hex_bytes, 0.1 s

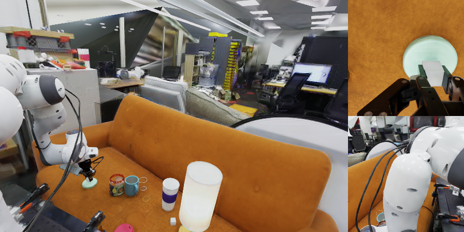R -474 759 856, 6 99 12, -92 1 39, 25. Camera 820, 2 34 94, 100 -7 0

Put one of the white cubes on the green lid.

809804824800800800FFF
